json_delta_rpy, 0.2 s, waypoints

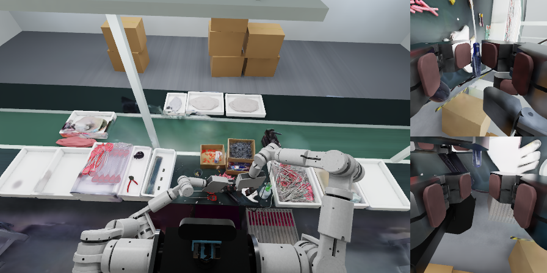R 424 -258 105, 0 0 -100, 14 -99 0, 37. L 485 -250 73, 13 -88 -46, 6 -45 89, 17. Camera -80 15 1358, 62 0 -78, 3 -100 2

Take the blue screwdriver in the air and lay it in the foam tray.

{"right": {"position": {"x": -9.8, "y": -7.9, "z": 16.8}, "rotation": {"roll": 0.1, "pitch": -0.1, "yaw": 0.0}}, "left": {"position": {"x": 0.0, "y": 0.0, "z": 0.1}, "grip": 0.16}}
